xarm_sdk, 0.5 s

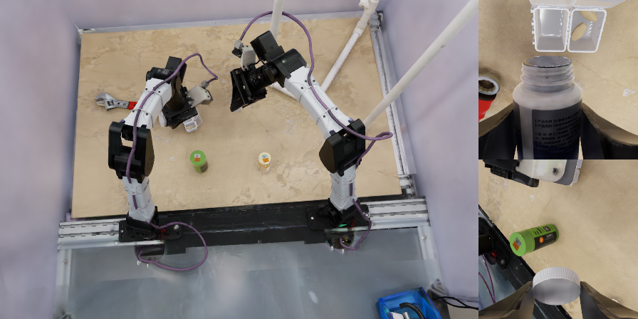R 330 1 212, 0 69 -72, 45 -64 -62, 38. L 357 219 67, -1 -6 -100, -93 -36 3, 50. Camera -123 19 1215, 27 -1 -96, -6 -100 -1
right.set_servo_cartesian([330.2, 0.6, 211.6, -139.4, -18.3, 19.8])
right.set_gripper_position(375)
left.set_servo_cartesian([357.4, 218.8, 66.6, 178.3, -3.1, -68.6])
left.set_gripper_position(493)

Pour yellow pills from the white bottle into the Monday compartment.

right.set_servo_cartesian([330.3, 0.7, 211.8, -139.4, -18.4, 19.8])
right.set_gripper_position(0)
left.set_servo_cartesian([356.7, 217.7, 58.6, 178.7, -13.0, -69.6])
left.set_gripper_position(84)
